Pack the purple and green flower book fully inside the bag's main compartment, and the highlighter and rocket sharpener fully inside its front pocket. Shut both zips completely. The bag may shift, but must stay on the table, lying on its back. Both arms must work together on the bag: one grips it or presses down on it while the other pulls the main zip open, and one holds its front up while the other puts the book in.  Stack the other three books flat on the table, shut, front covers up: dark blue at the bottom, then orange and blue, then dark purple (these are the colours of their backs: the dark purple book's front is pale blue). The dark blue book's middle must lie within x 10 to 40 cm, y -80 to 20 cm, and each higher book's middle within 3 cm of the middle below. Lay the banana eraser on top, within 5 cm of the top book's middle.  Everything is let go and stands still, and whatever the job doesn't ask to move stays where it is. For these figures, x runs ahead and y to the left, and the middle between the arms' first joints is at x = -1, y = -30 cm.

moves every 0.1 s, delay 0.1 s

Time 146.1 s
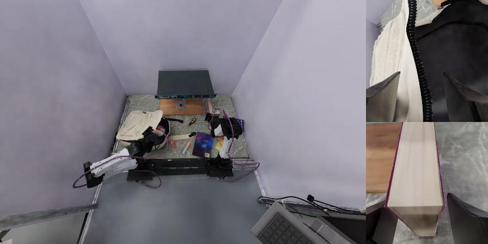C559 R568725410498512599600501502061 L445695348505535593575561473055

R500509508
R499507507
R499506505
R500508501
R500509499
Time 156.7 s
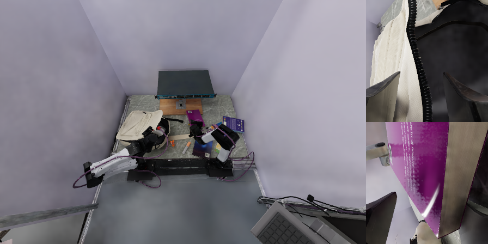C559 R525731385501546589500589454073 L445695348505535593575561473055

R505494497507500499475
R504492498508500500485
R504490498509501500475
R503487497510501500484
R503485497510501500460
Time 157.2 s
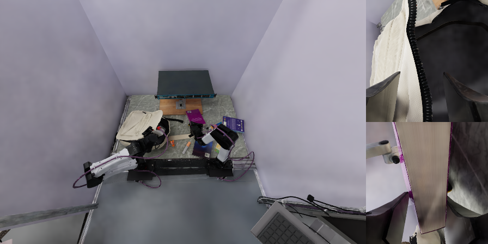C559 R525729385500541591501591459039 L445695348505535593575561473055

R505489496507501499464
R507496494504501497469
R507500493502501497471
R507499494502501498471
R506499495501501498472
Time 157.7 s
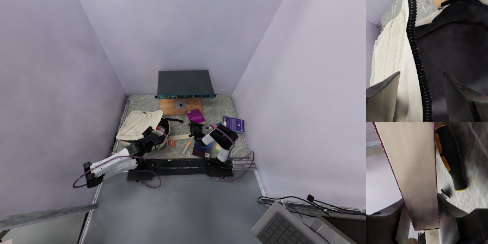C559 R524725385500534594500594466029 L445695348505535593575561473055

R506499495
R506499495
R506499495
R505499496
R504499497
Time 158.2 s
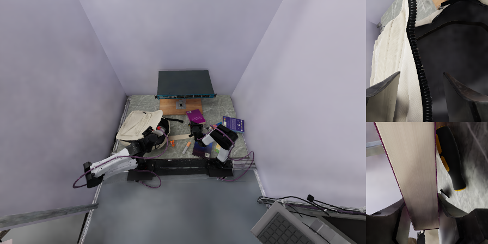C559 R525725384500533594500594467029 L445695348505535593575561473055

R503499498
R502499499
hold
hold
hold
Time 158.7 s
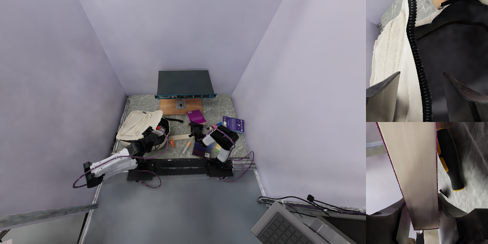C559 R526725383501533594501594467029 L445695348505535593575561473055

R500490500501500500490
R500481499503500500490
R500472497504499500490
R499466497505498502490
R498461494506494503490
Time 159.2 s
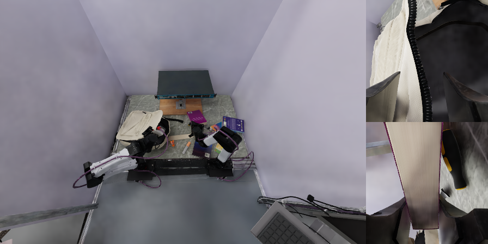C559 R527722382501533594504594467028 L445695348505535593575561473055

R498459490507490504490
R496462485507484504490
R494465483507479505490
R492469482506476505490
R490470482506474505490
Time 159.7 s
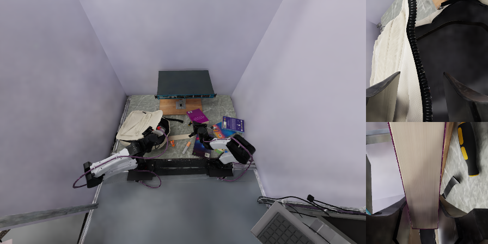C559 R529712376490530595507595471028 L445695348505535593575561473055

R486471481506472505490
R483470480506471505490
R481472479506470506490
R480473478506469506490
R479474478506469506490
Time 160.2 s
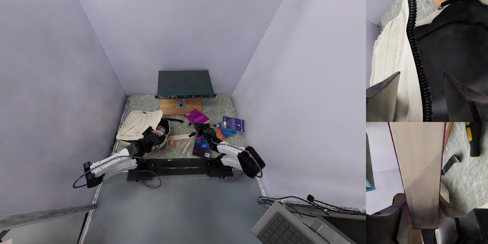C559 R530708369467530589513595473028 L445695348505535593575561473055

R479474477507468506490
R478473476508468507490
R478471476509468507490
R478470475509468507490
R478469475510467508490
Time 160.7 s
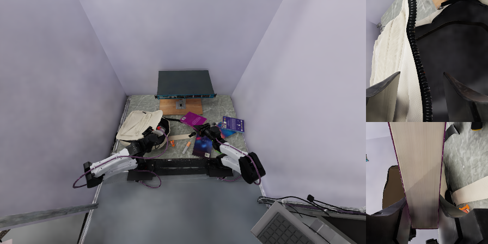C559 R528708363443532576517595473028 L445695348505535593575561473055

R479466476510467508490
R479464477511467509490
R480464479511468508490
R481463482512471508490
R483461485513474508490
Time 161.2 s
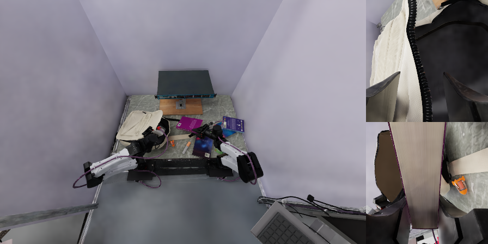C559 R524708355424531557520595475028 L445695348505535593575561473055

R487463490513479508490
R488466492512480507490
R490468493511481507490
R490468492511480507490
R490468491511480507490
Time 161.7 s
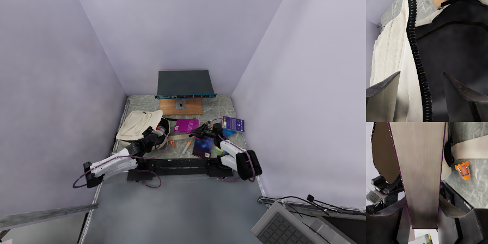C559 R522705351415528544521596480028 L445695348505535593575561473055

R491470493510483507490
R493471496510487507490
R494473498509489506490
R495474500509491506490
R495474500509491506490
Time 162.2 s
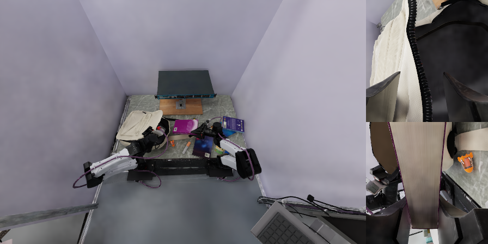C559 R521704349411526537521596483028 L445695348505535593575561473055

R495474501509492506490
R496475500509492506490
R496480498508493505490
R497487496506494504490
R498493496503496502490
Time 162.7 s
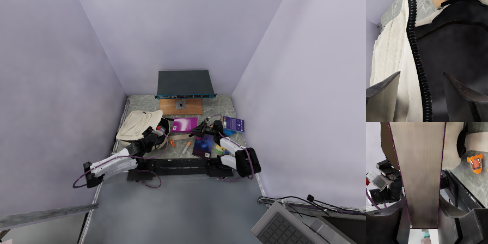C559 R520699350408521534518598489028 L445695348505535593575561473055

R499498498
hold
hold
hold
hold
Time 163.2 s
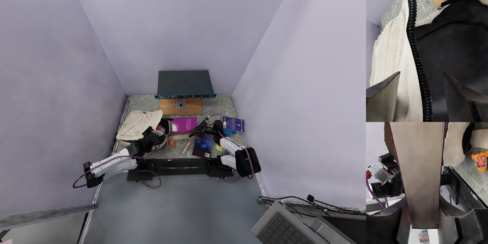C559 R519697349407518531517598492028 L445695348505535593575561473055

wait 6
R491503501
R481505501
R472506501499501499490
R468503500
R478497503
R481494506502503501490
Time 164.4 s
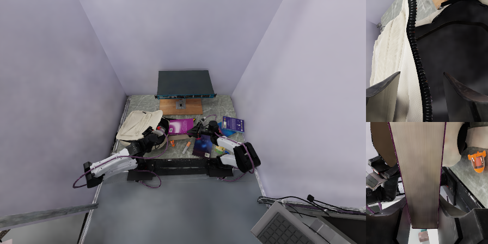C559 R512702348407523529521597490028 L445695348505535593575561473055

R482493507502504501490
R480494505502503501490
R485495502
R488496503501502502490
R489494503501502503490
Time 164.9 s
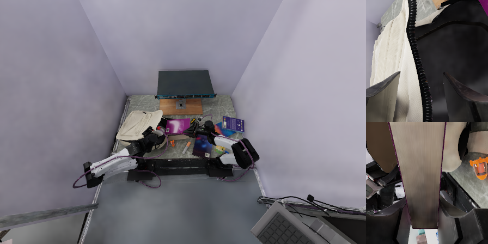C559 R506703349408525531523597490028 L445695348505535593575561473055

R488493502502501503490
R487492501502501503490
R487491501502501503490
R487491502502501503490
R490491502502501504490
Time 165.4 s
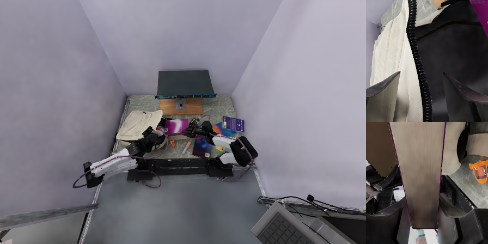C559 R502704349409526531524596490028 L445695348505535593575561473055

R493491502502501504490
R495490501502501504490
R496489500502500504490
R496489499502500504490
R496489499502500504490
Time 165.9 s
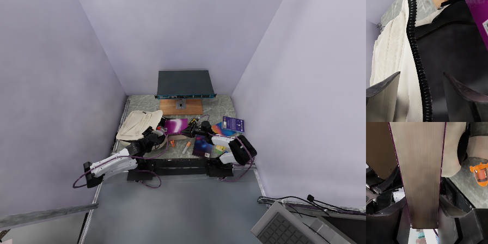C559 R501704350409526532524596490028 L445695348505535593575561473055

R497490499502500503490
R498493500
R500495501
R500496501
R500497500
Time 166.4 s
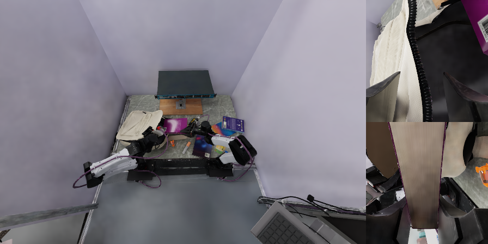C559 R500702350408524532522597491028 L445695348505535593575561473055

R500498500
hold
hold
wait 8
R489504499499499497490
R478507498497499493490
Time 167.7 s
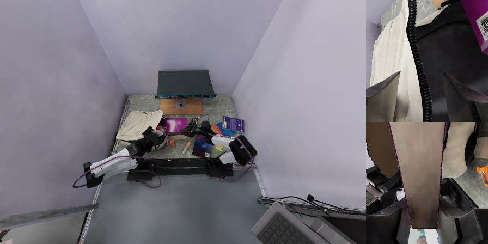C559 R500702350408523532521597491028 L445695348505535593575561473055

R468511498496498490490
R466520500494499487490
R469533504493500487490
R471540506493501487490
R472540507494500489490
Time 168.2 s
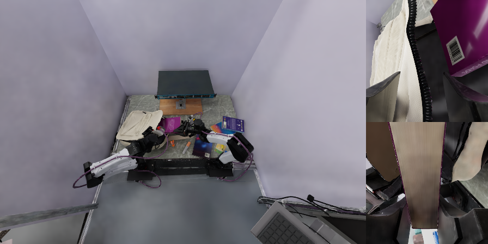C559 R487699348408527528526596493028 L445695348505535593575561473055

R471535507496500492490
R470528507498499494490
R469524508499499496490
R469520509
R470517509500499498490
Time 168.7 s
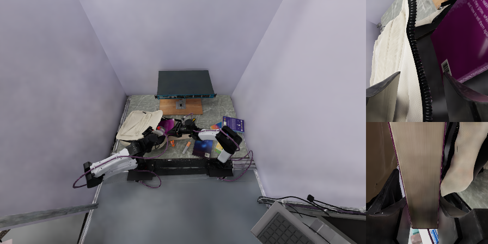C559 R474709350410536524534593490028 L445695348505535593575561473055

R471516509
R472515509
R472516509499499499490
R472518508
R472519509
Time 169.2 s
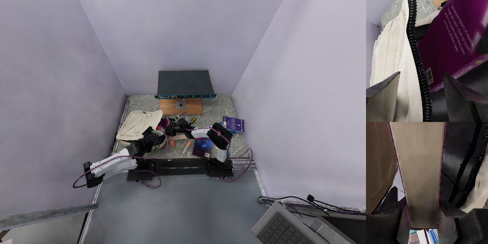C559 R462711353409536523535593492028 L445695348505535593575561473055

R472518508498500498490
R477517508496500490523
R483517508494500482523
R491522507492501475540
R500541503489502466520
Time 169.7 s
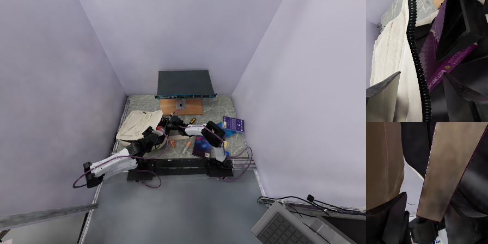C559 R450707356409535521535594494051 L445695348504535594575561474055

R507562498487502460513
R508566496487501459500 L505506498498504500500
R518560492488500463500 L506506498498504499500
R527553488490500468500 L506507498498503499500
R537543486492500475500 L504506498498502500500
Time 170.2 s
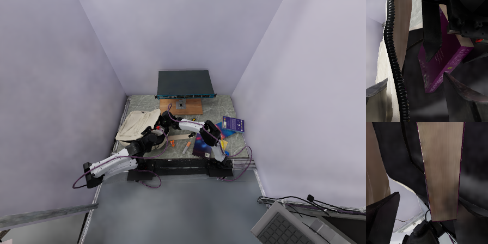C559 R446712359424562520560579487067 L444694349503533594575562476056

R540535485493500481500 L501505499
R546522484494499486493 L498504500
R554510482495499490493 L496503500
R561495482496500494494 L495502500
R562485483496500497500 L495501500
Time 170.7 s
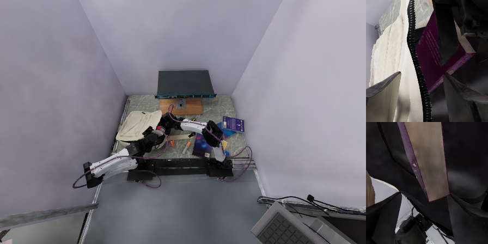C559 R455714355430569518568572486061 L446695348507536593575560472056

R562485484496500498500 L495499500
R560492483495499497500 L495499500
R547513483493498493500 L496499500
R533529485491498490500 L496500500
R522541486490498488500 L497500500
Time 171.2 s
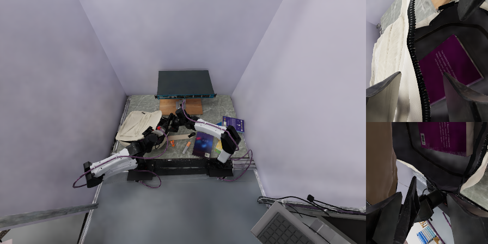C559 R470694354422558523558581490061 L446695348505535594575561473056

R520548487489499486500 L498500500
R520548488489499486500
R520546489489499487500
R518542489490499487500
R514533492491500489500
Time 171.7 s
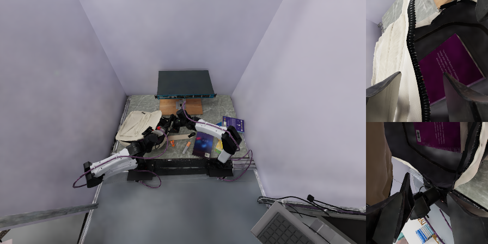C559 R472698352424561520560579489061 L445695348504535594575561474056

R510523495494500492500
R507515497496500495500
R504508498498500497500
R501502499
hold
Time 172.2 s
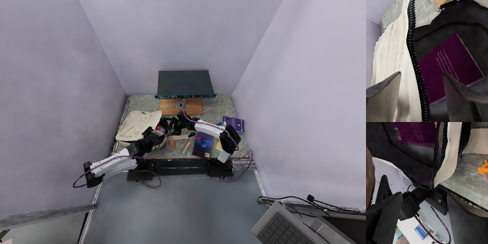C559 R476706350429569516567573484061 L445695348504535594575561474056

R499498501
R498498501
R498498501
R498498501
R498498501
R499497501
R499498501
R499497502
R499498501
R499498501
R499498501
R499498502
R499498502 L502506497499501507500
R499498501 L504513494498502515500
R499498501 L505519492496502523500
R499498501 L503523491496501527500
